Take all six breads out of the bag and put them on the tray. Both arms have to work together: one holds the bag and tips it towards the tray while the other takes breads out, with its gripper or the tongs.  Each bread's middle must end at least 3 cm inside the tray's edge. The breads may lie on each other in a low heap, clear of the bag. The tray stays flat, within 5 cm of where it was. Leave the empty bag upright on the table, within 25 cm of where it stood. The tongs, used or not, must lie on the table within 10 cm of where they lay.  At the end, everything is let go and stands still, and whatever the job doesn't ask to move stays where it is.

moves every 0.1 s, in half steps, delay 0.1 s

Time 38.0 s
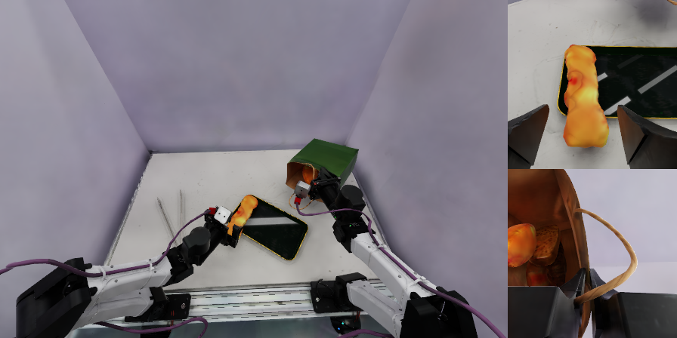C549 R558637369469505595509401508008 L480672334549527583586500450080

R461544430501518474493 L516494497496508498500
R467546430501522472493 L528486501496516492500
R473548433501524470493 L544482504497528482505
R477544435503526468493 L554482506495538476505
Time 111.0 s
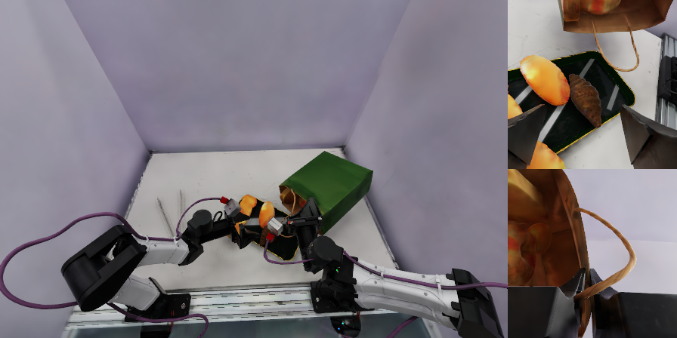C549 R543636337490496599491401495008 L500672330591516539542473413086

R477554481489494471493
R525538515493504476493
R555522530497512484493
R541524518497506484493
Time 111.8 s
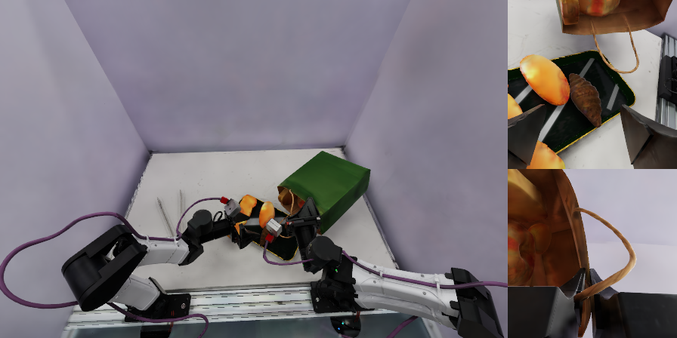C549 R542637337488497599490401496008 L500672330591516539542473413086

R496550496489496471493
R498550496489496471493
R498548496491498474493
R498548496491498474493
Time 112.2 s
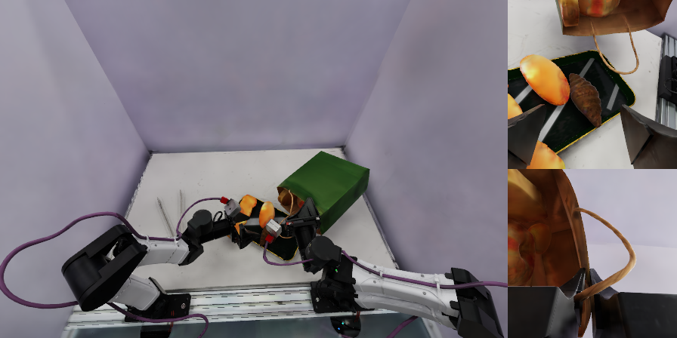C549 R542637337488497599489401496008 L500672330591516539542473413086

R498546496491498476493
R498546496491498476493
R477550475491498476493
R452554452491498476493
R481546477493498476493
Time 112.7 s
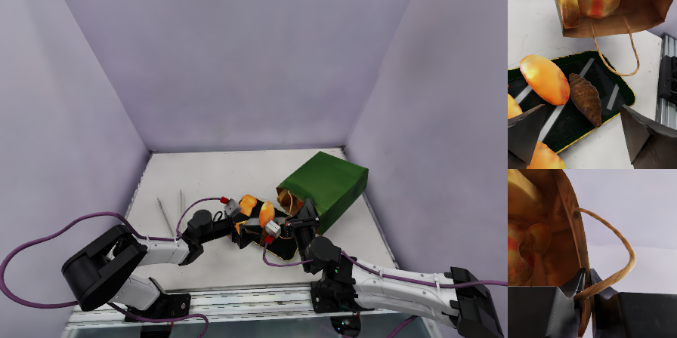C549 R539638336485498599488401496008 L500672330591516539542473413086

R531534517495506480493
R563518535497512486493
R549520520497508486493
R506544500491496474493
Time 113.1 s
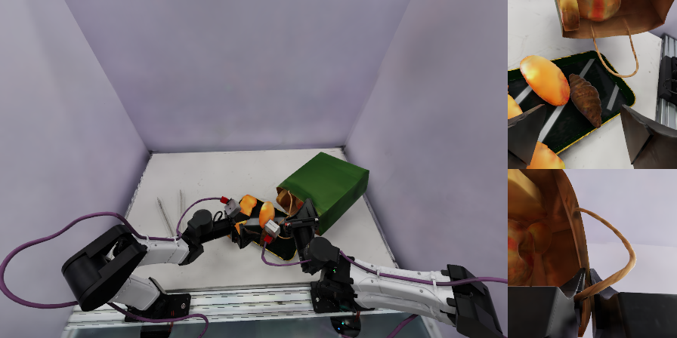C549 R542637337490496599491401496008 L500672330591516539542473413086

R486556497489490467493
R488556497487492467493
R492554498489494469493
R494554496489496469493
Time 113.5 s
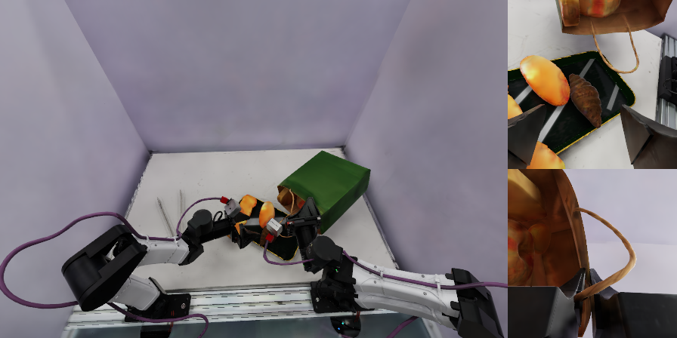C549 R542637337488497599490401495008 L500672330591516539542473413086

R496550496489496471493
R496550496489498471493
R496550496489498471493
R498548496491498474493
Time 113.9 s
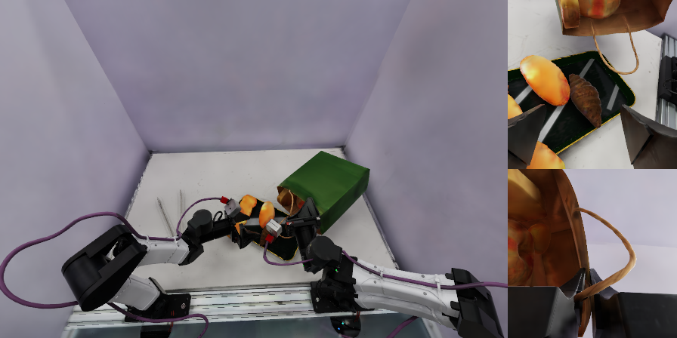C549 R542637337488497599489401496008 L500672330591516539542473413086

R498548496491498474493
R500548496491498474493
R500548496491498474493
R490550498493498472493
R482552497493498472493
R478552499495500472493
R484550497495500474493
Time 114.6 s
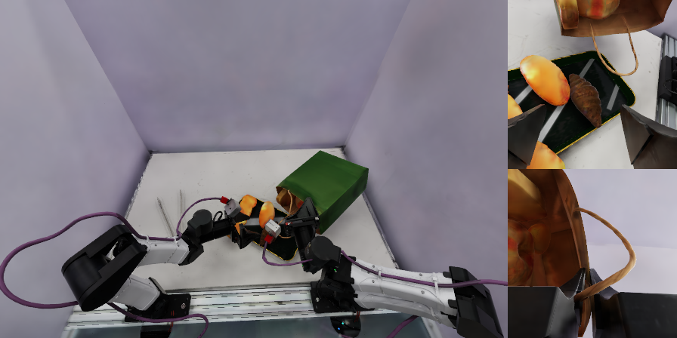C549 R540638337487497599488401496008 L500672330591516539542473413086

R492542496497502476493
R496538494499502478493
R496536494499504480493
R492542496499504476493
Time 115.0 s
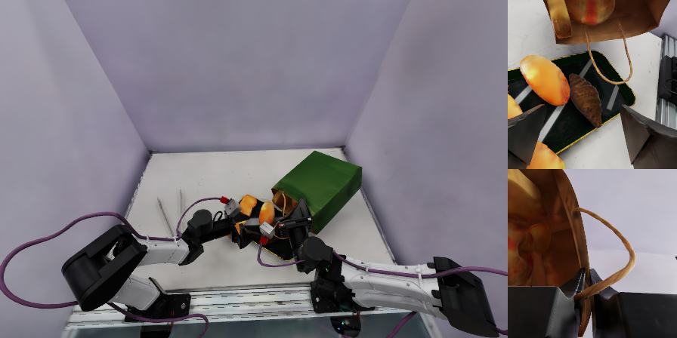C549 R536640338485497599484401495008 L500672330591516539542473413086

R500540494497504476493
R506534494497504478493
R512532493497504480493
R512534493495504480493
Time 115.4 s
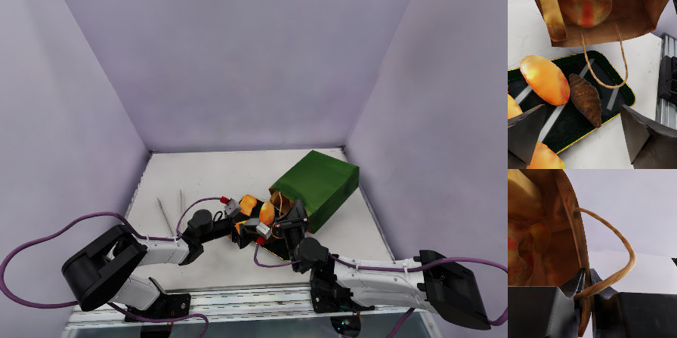C549 R534640338486496599483402494008 L500672330591516539542473413086

R512538493495504478493
R510540494493504476493
R510542494493502476493
R508542494493502476493
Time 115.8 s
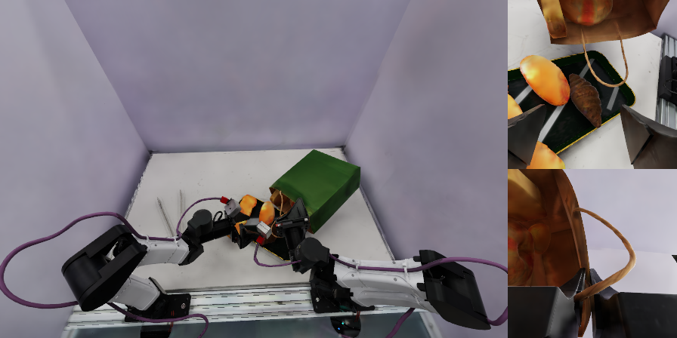C549 R534640338486495599485401493008 L500672330591516539542473413086

R508542494493502476493
R487546473493502476493
R466552452493502476493
R491546476493502476493
R535528514495506478493
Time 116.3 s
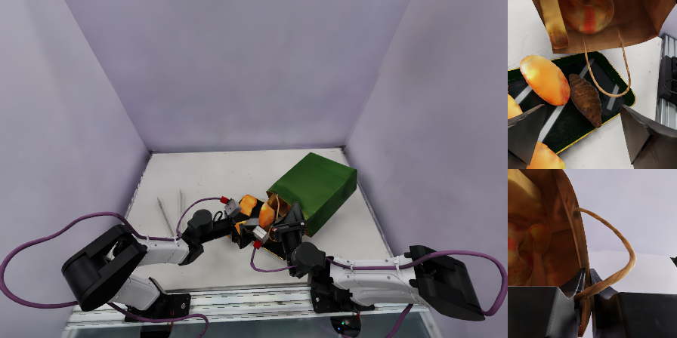C549 R529643334483497599482402494008 L500672330591516539542473413086

R559510531497510484493
R545518520495506482493
R506540500491496472493
R488554497489492467493
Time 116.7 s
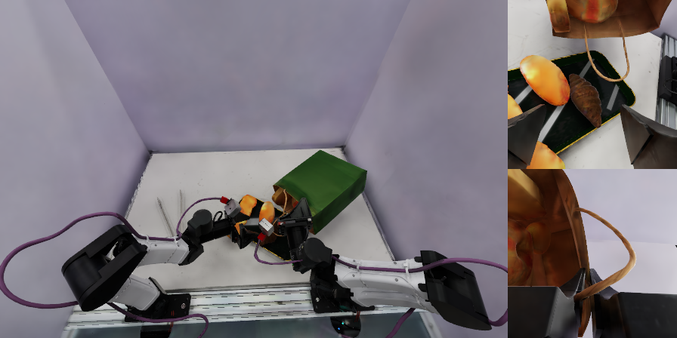C549 R537638338491493599488401492008 L500672330591516539542473413086

R492552498489494469493
R494550496491494470493
R496548496491494472493
R496548496491496472493
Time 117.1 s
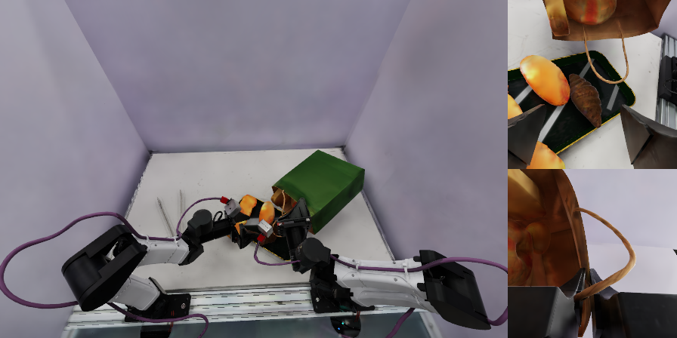C549 R536639338490494599486401493008 L500672330591516539542473413086

R498546496491496472493
R498546496491496472493
R498546496491496474493
R498546496491496474493
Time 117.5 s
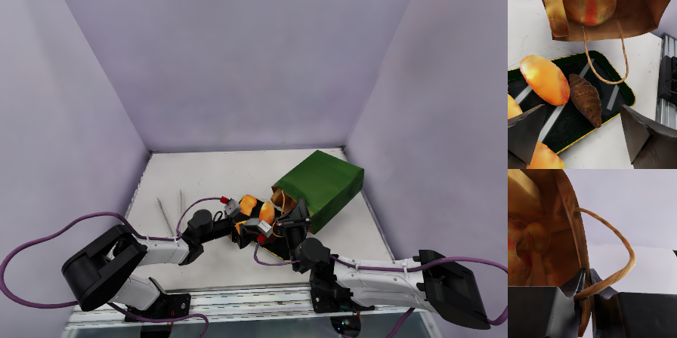C549 R536639338490494599485401493008 L500672330591516539542473413086

R469552469491496474493
R441558441491496474493
R477548473491498474493
R537524522495504480493
R572502541499512488493
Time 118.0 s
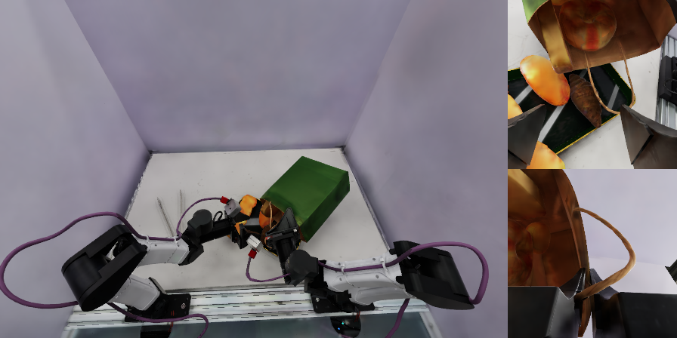C549 R527644333482498598479402494008 L500672330591516539542473413086

R555508524499506486493
R506542500491494472493
R484558497488490463493
R488558497488492465493
